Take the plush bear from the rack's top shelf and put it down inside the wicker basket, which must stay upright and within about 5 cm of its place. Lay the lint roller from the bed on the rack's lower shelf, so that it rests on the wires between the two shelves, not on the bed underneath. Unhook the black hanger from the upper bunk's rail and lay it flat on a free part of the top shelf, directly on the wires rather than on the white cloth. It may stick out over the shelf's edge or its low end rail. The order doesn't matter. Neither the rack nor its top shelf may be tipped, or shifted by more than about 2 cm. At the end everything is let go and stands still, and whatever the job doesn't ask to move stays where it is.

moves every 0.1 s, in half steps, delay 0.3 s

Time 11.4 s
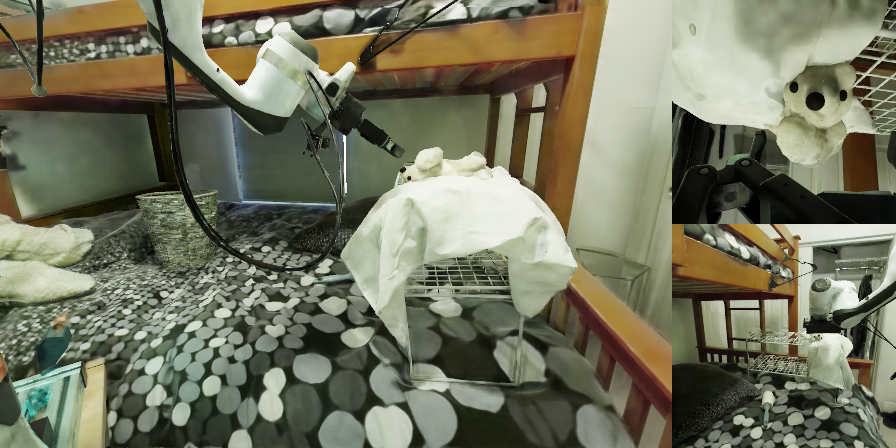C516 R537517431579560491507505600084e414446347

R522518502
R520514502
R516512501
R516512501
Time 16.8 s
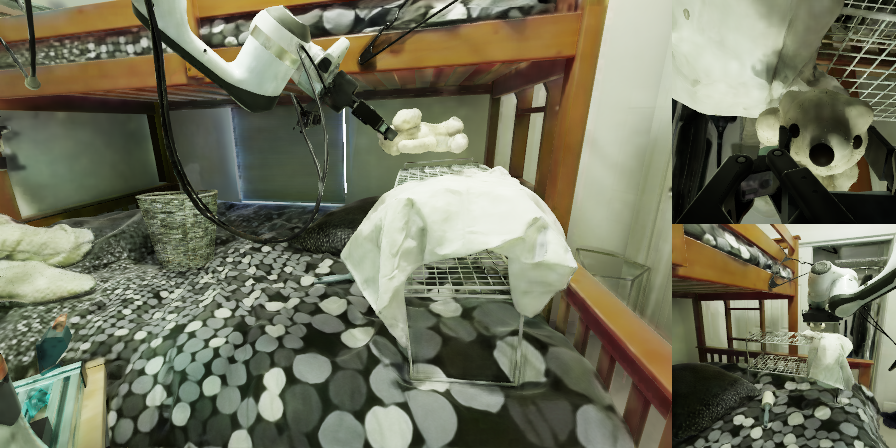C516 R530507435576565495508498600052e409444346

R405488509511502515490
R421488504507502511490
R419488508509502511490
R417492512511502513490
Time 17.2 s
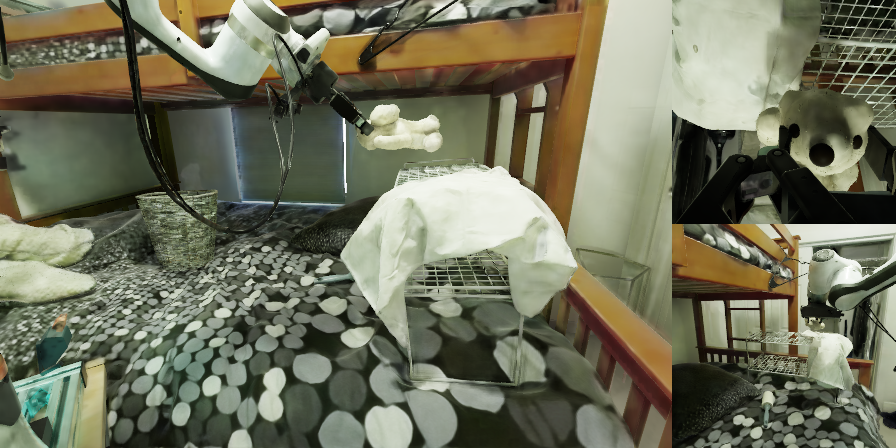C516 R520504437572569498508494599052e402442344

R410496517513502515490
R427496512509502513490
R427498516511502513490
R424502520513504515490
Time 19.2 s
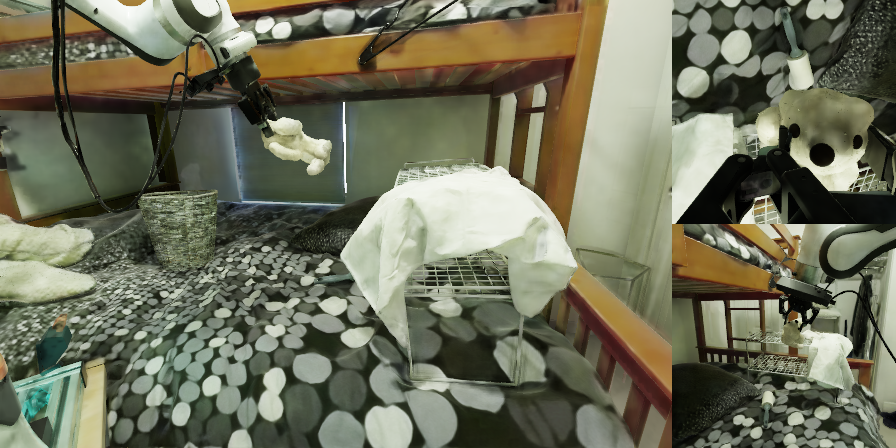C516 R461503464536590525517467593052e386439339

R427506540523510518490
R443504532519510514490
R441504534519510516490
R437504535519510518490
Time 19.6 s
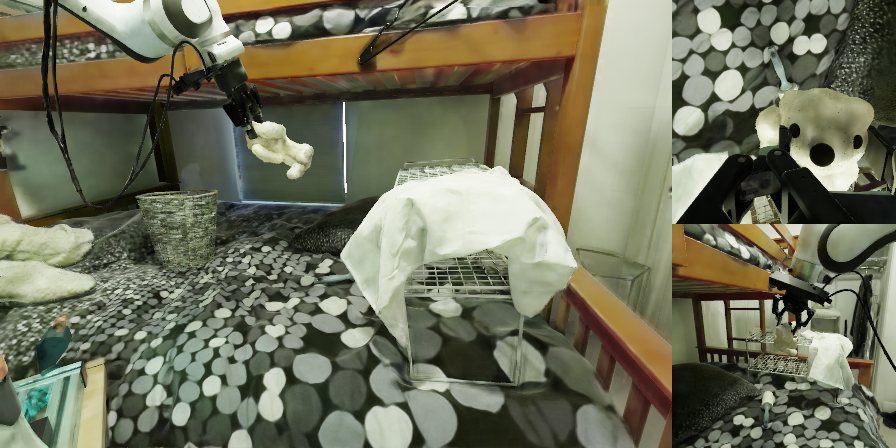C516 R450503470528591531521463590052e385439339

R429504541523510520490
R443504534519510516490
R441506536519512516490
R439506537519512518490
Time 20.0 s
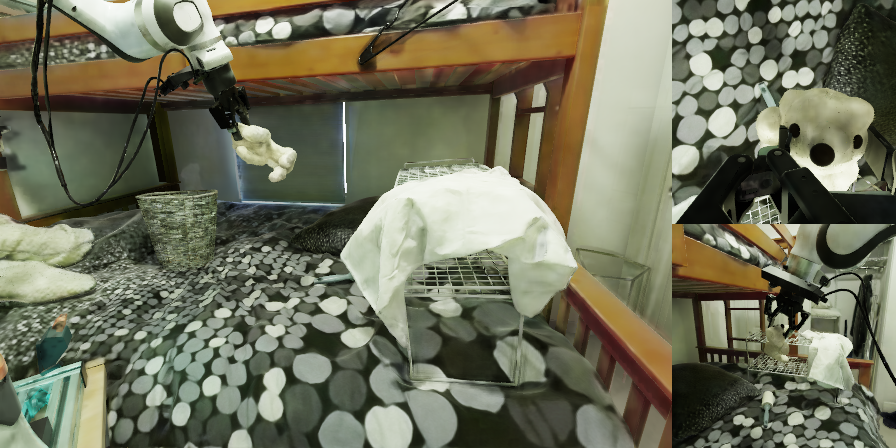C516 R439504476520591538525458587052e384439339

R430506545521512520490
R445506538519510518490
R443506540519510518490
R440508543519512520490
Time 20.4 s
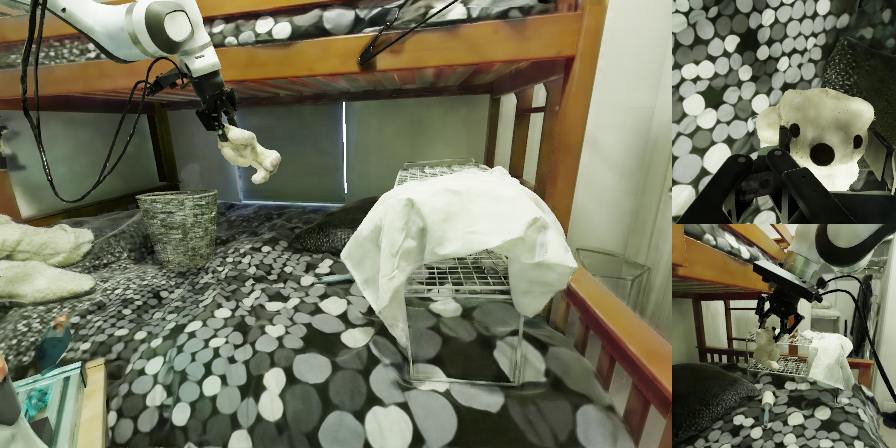C516 R428504481512589544529454584052e383439339

R432510551520512522490
R442510544517512519490
R442510546518510521490
R440508547518510521490
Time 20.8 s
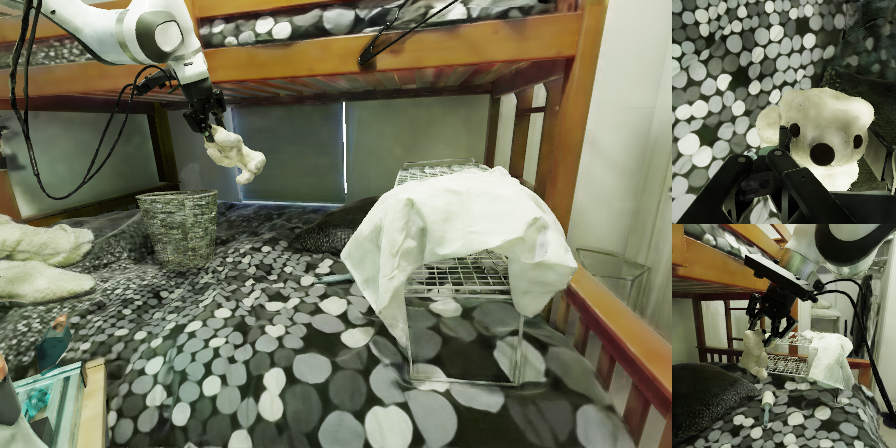C516 R417504487505586551534451580052e383439339

R432508553520512524490
R444508544517510519490
R440510543516510521490
R438508547518512521490
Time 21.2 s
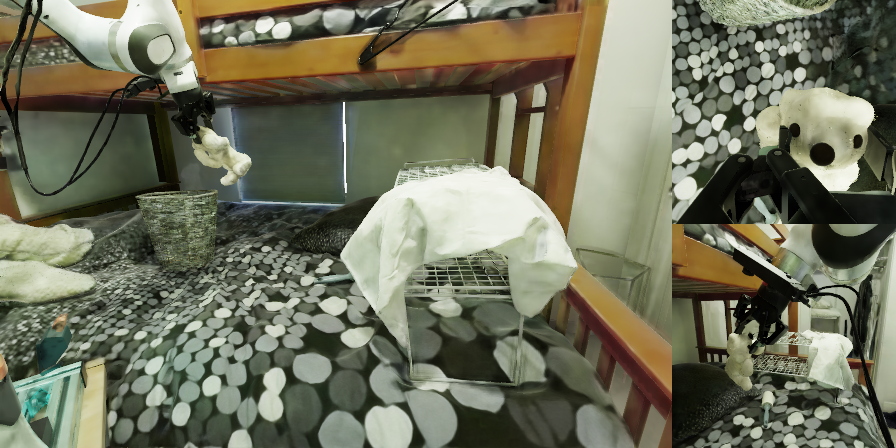C516 R406505493498582557539448576052e383440341

R432508553520512524490
R444508544516510521490
R442510544516510523490
R440508547516510523490
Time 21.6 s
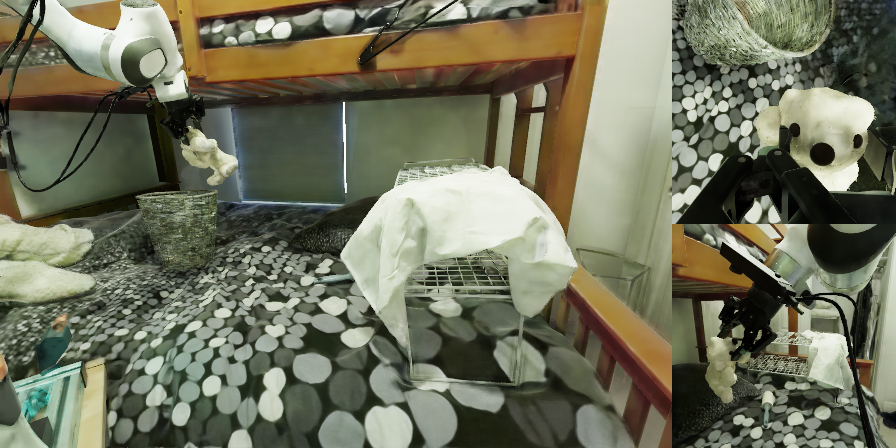C516 R395505499491577563544446571052e384440343

R432508553518510523490
R442506546516510521490
R442506548516510523490
R448502548514510523490
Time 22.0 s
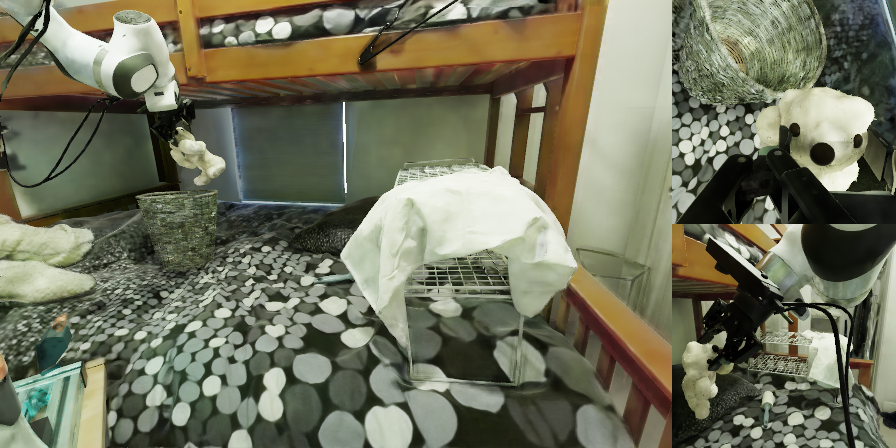C516 R385506505485571569550445567052e386441347

R450500548514510521490
R454500547513508519490
R463498543513508519490
R471498538511508517490
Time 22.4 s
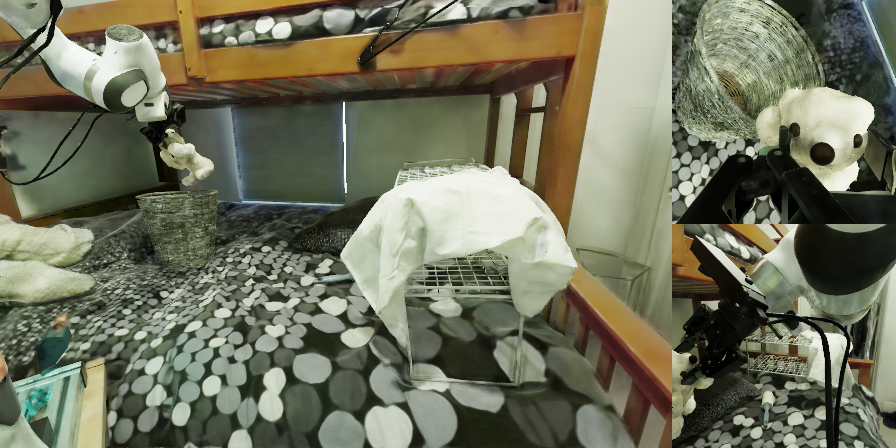C516 R376507509481565573555445563052e387442350

R477498534509508515490
R482496531509508513490
R484496529507508513490
R484496527507506513490
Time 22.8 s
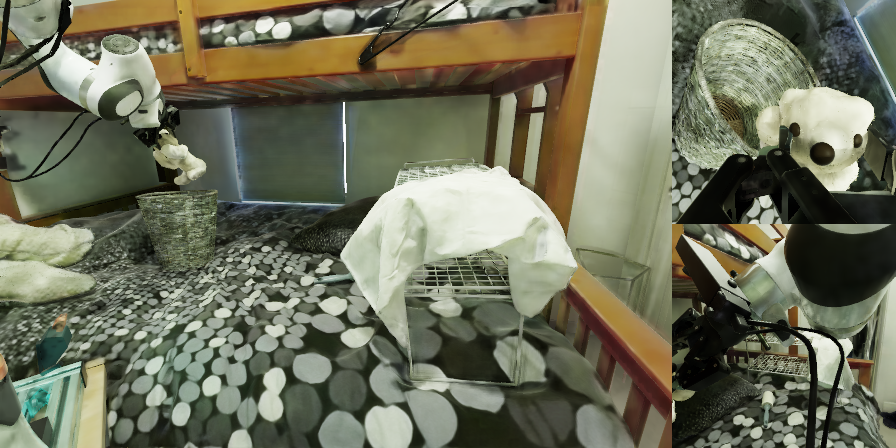C516 R369507513478560576559446560052e389444355

R484496525507506513490
R486496525507506511490
R494498522505506508490
R503498518506506506490
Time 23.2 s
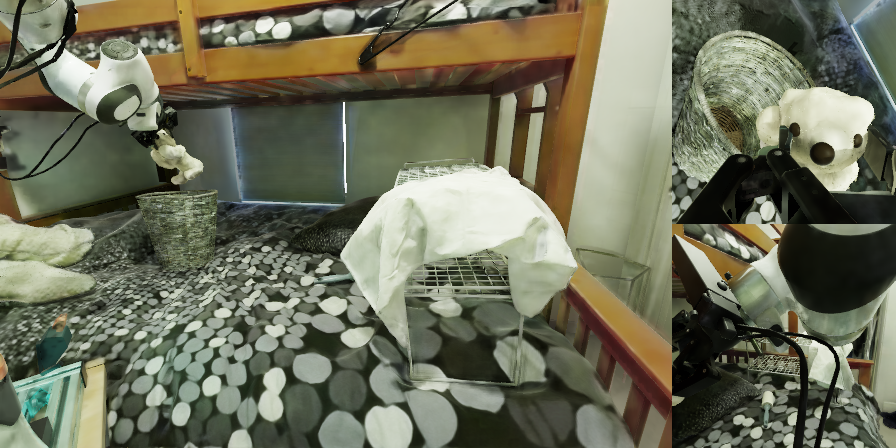C516 R365507515476558578561446559052e390445358

R505496516504506506490
R503496514504506506490
R503496514504506504490
R503496512504506504490
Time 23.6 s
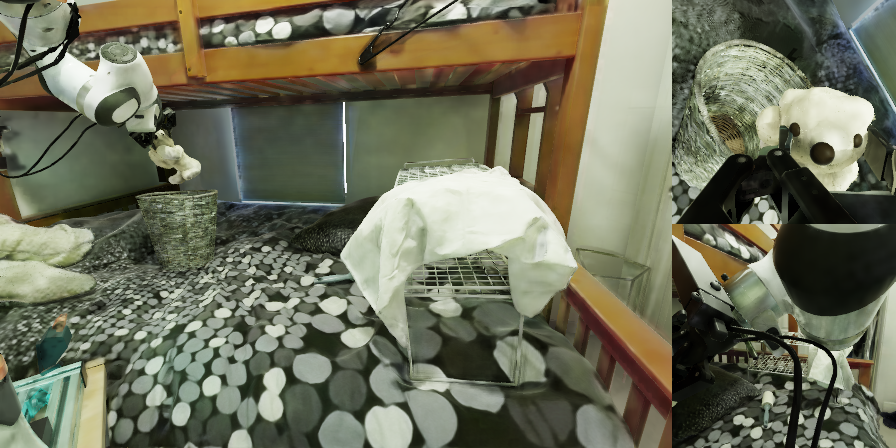C516 R364507516475556579562447558052e391445359

R503498510504506504490
R503500508502504504490
R504500504
hold
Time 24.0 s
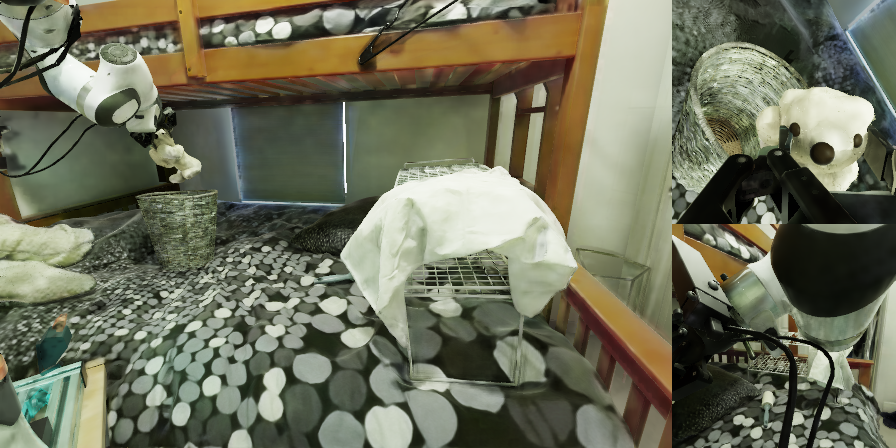C516 R364507517475555579562446557052e391446360

hold
hold
hold
hold
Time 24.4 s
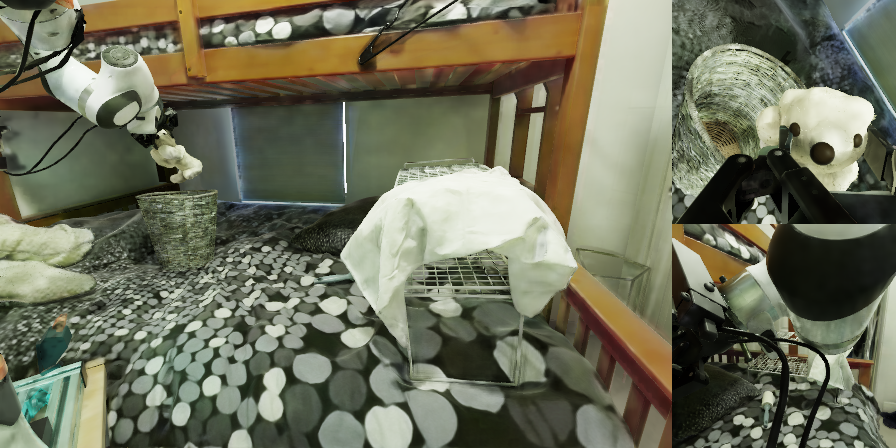C516 R364507518475554580564447555052e392446361

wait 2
R490518519496498504490
R479534542493496508490
R479534542493496508490
R474548556491494509490
R473556566489492511490
R470560576487490511490
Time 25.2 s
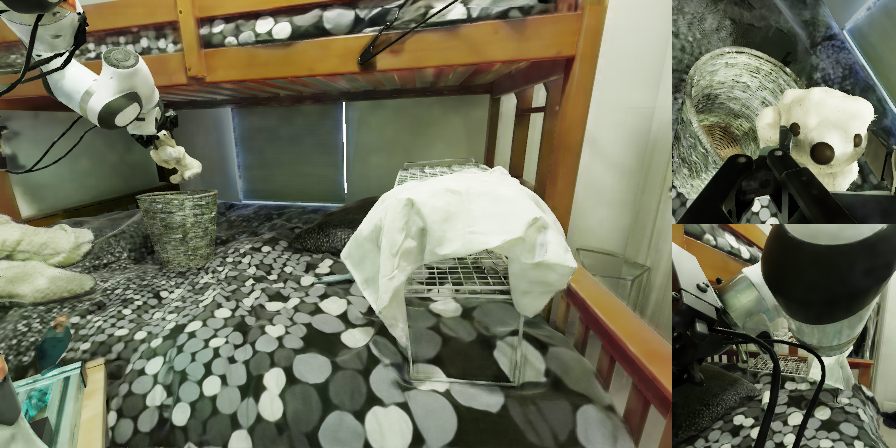C516 R363508520475554580566449555052e392448363

R468566580485490513490
R467568584485490513490
R467570584485492511490
R477550564489494507490
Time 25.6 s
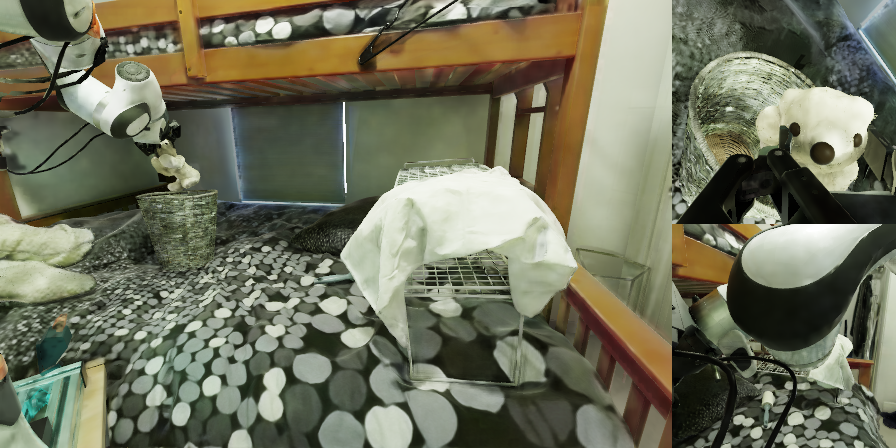C516 R360515526471556577567454558052e393452371

R479552563489494507490
R479558561487494507490
R479566567485494507490
R484552553488494505490
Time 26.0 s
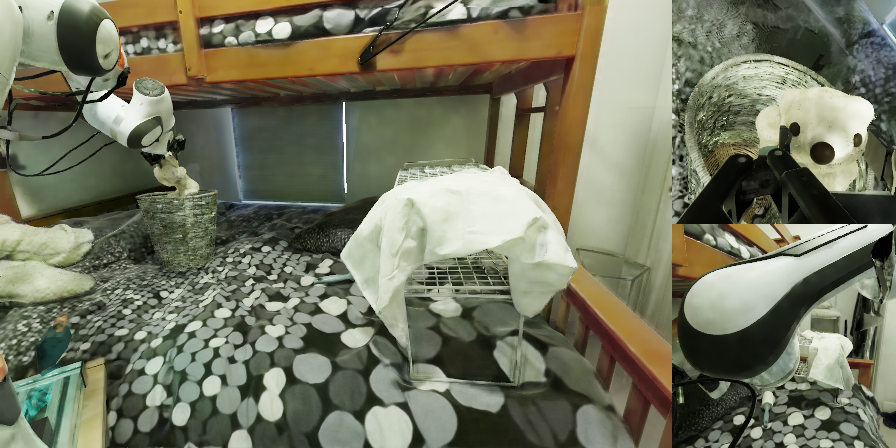C516 R355525536465559573568462563052e394461382

R486560553486496505490
R488566553484496503490
R488576557482496503490
R492558546486496501490
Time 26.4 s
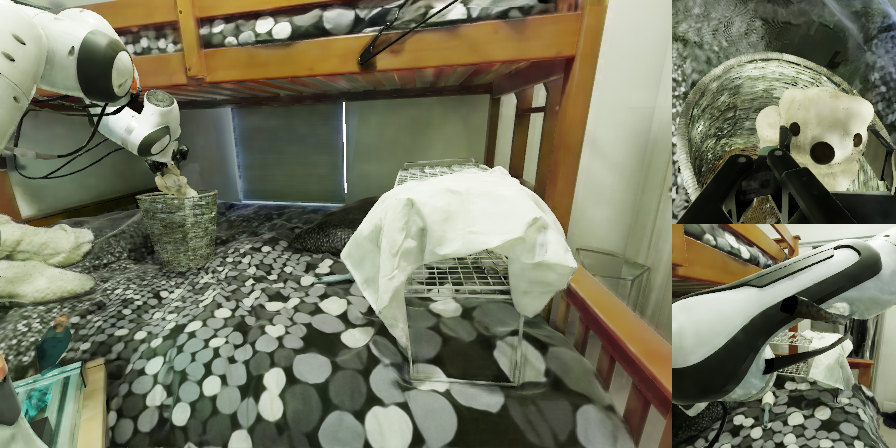C516 R352534544461562568568469567052e393470390

R495568542486498499490
R499576538482498497490
R501588538478498496490
R503566532484500497490
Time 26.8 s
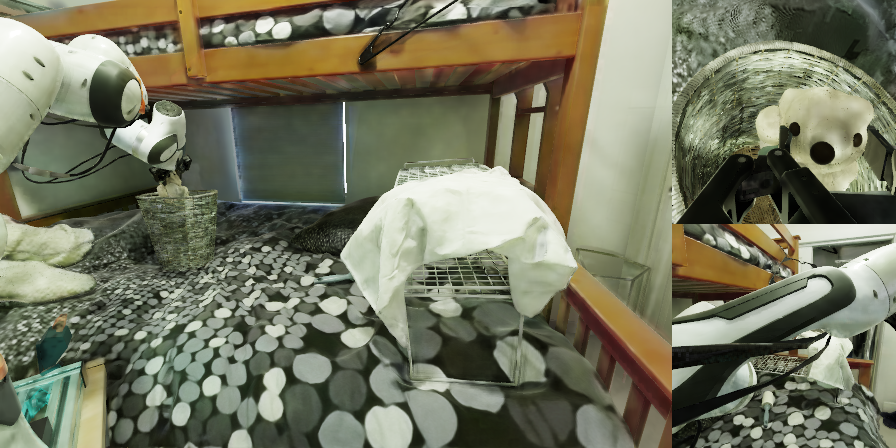C516 R349544549459567563567475570052e391479396

R510572527485500493490
R517580517481502490490
R519592512477502488490
R519570512483502491490
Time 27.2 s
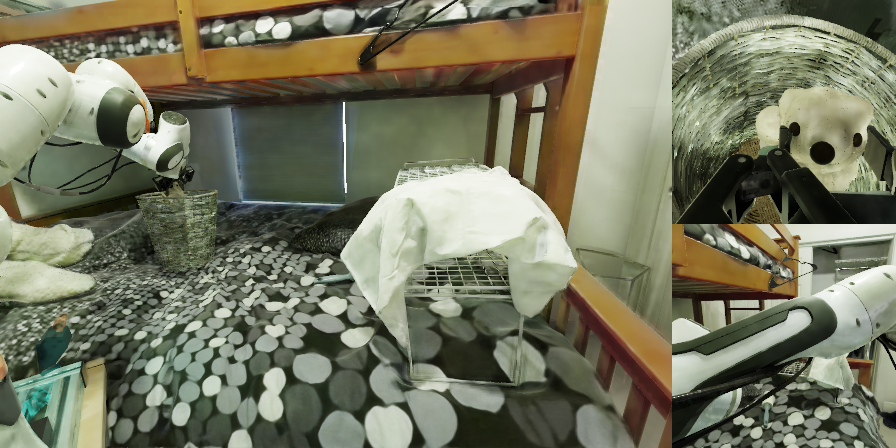C516 R348554552459572556566480572052e388489401

R522568506483502489490
R526562498485504487490
R529560494483504485490
R529554492485504487490
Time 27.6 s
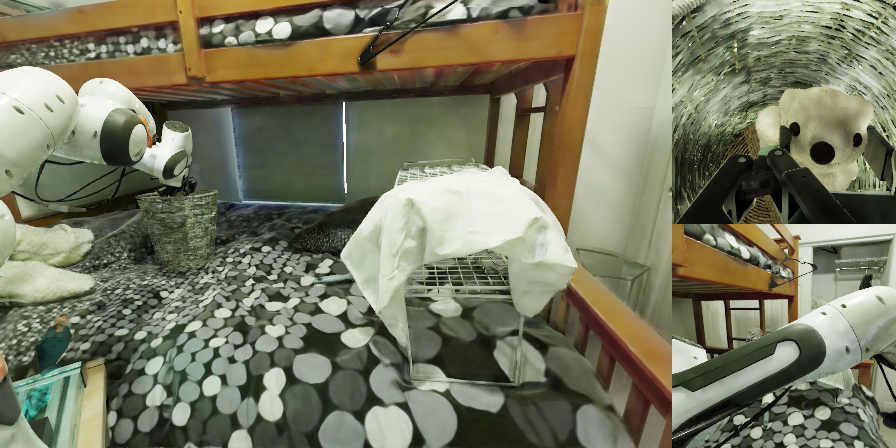C516 R348566553462578550565484574051e385497404

R527548492487502487490
R527540492489502489490
R527534492489502489490
R527530492489504491490
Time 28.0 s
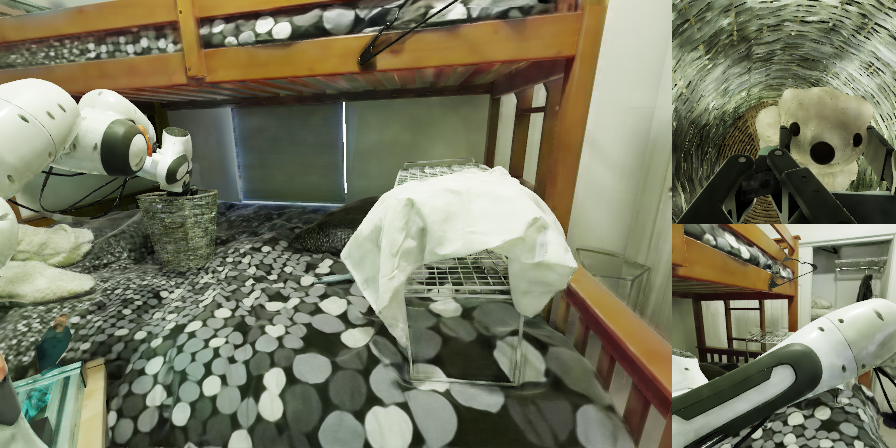C516 R350573552467583545565485574051e383502406

R527528492491504491490
R527528492491504491490
R527528490491502491490
R525524492491502491490
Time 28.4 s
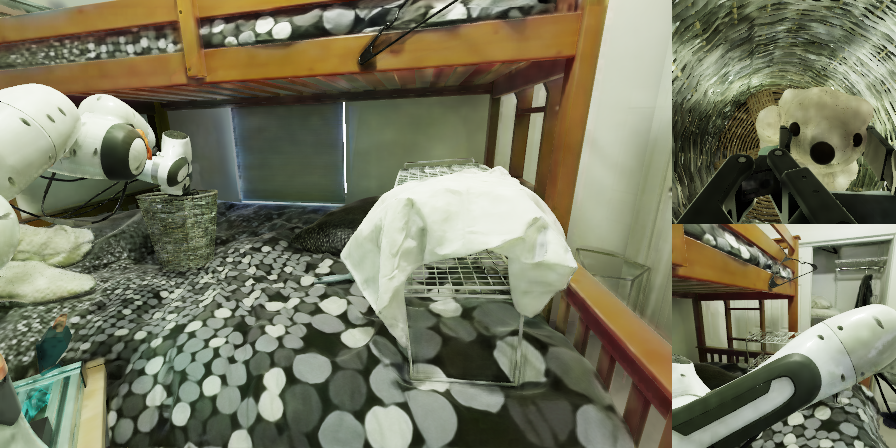C516 R350577551469585543565486575051e382504406

R525518494492502493490
R522514498494502494490
R522512498494502496490
R522512498494502496490
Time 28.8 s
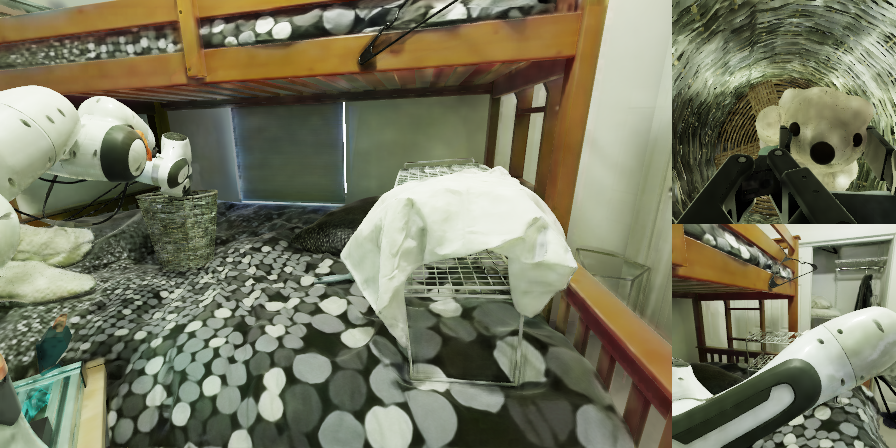C516 R351580550471586541565486575051e382505406

R522512496494502496490
R520510498496502496490
R514506499
R508502499
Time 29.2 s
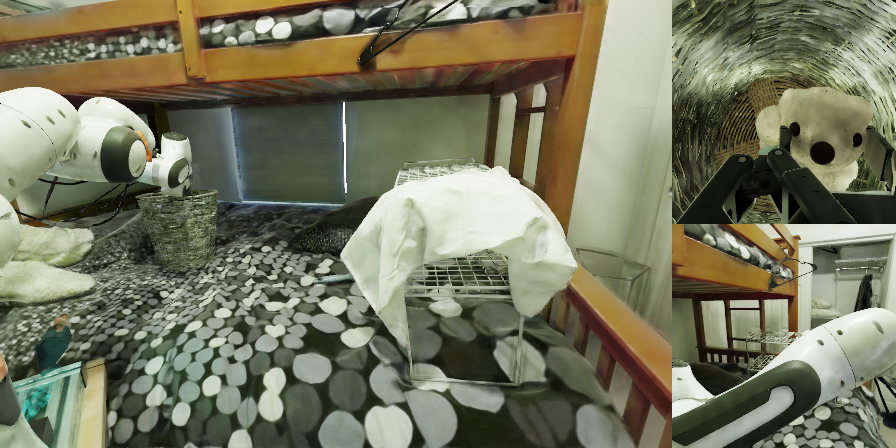C516 R352580550472587540565486575051e382506406

hold
hold
hold
hold
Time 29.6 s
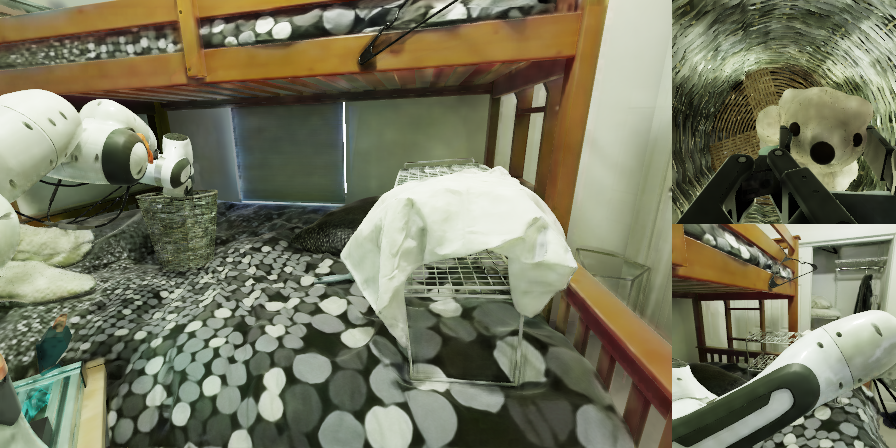C516 R354582550474588539565486575051e382507407

R498498500500500502527
R498498500500500502527
R498498500500500502527
R498500498500500502519
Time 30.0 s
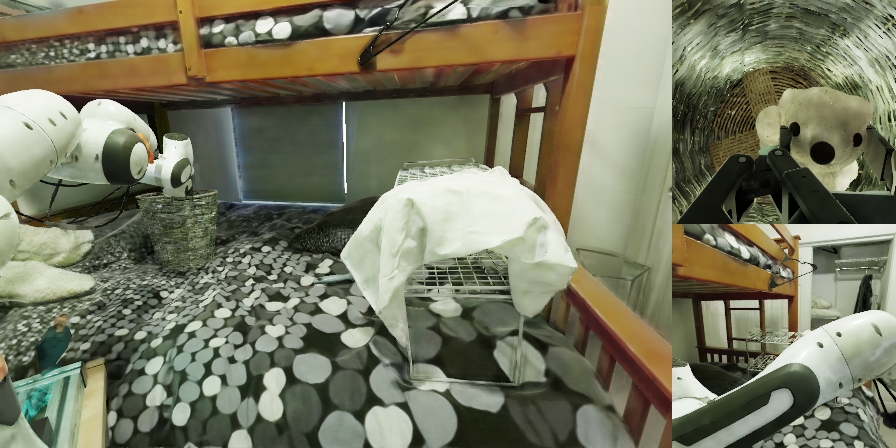C516 R354581550474588539565486574051e382507407

R498502498498500500510
R498502498
hold
hold
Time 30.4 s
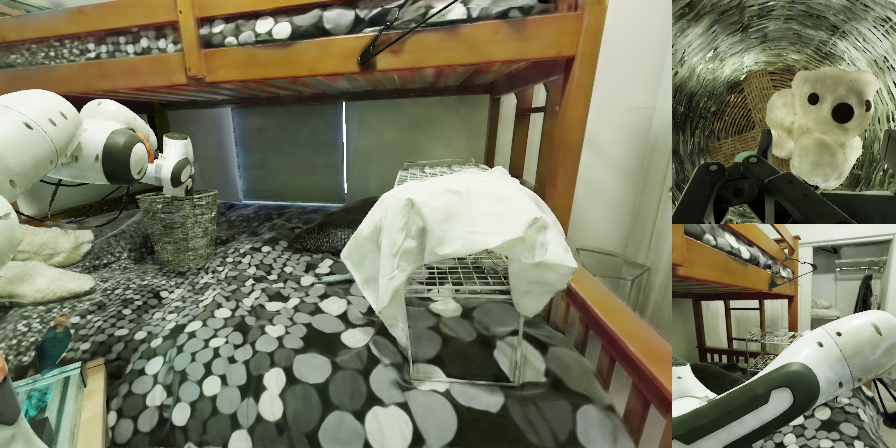C516 R354581550474588540565486574077e382507407

hold
hold
hold
hold
